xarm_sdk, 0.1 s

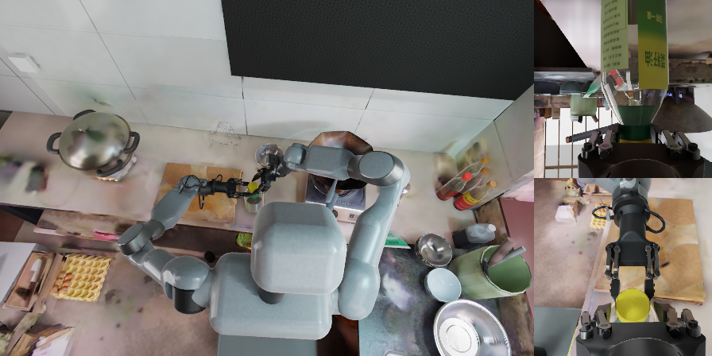R 472 93 202, -5 57 -82, 100 9 0, 63. L 471 95 172, 4 -98 -17, 100 4 0, 42. Camera -96 8 1368, 47 2 -88, 5 -100 0
right.set_servo_cartesian([471.9, 93.3, 202.1, -179.7, -34.6, 94.8])
right.set_gripper_position(596)
left.set_servo_cartesian([471.5, 95.3, 171.8, 179.3, 80.3, 91.4])
left.set_gripper_position(402)

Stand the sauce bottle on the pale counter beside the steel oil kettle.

right.set_servo_cartesian([471.9, 93.4, 202.3, -179.6, -34.7, 94.7])
right.set_gripper_position(214)
left.set_servo_cartesian([472.7, 97.6, 170.9, 179.4, 79.9, 91.7])
left.set_gripper_position(0)
